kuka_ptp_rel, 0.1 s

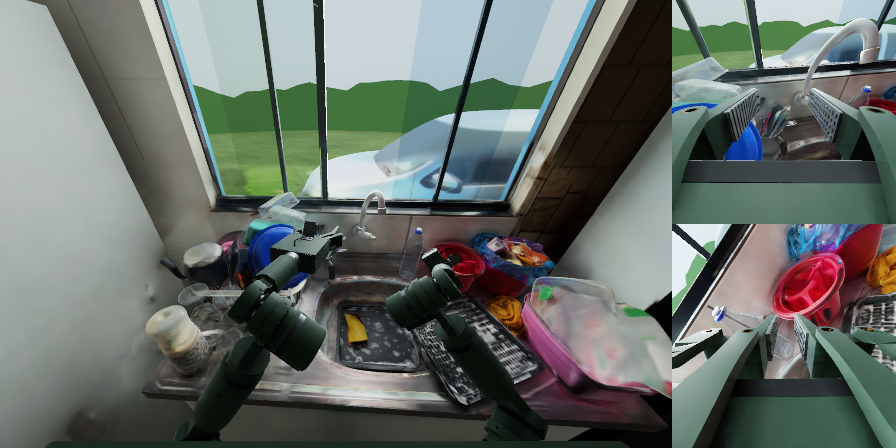R joints 133 -108 47 93 -41 -111 -88, 609 -323 175, 75 -40 -53, -66 -50 -56, 22. L joints -104 -125 157 -108 54 86 -28, 606 31 303, 93 -25 -27, -26 -97 0, 60. Torso joints 172. Base. Camera 104 0 631, 85 0 -53, 0 -100 0

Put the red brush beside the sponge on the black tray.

R: PTP_REL {A1 2.81, A2 -0.30, A3 3.63, A4 -3.95, A5 -0.10, A6 -0.26, A7 5.31}
R: GRIP(24.3)
L: GRIP(60.0)
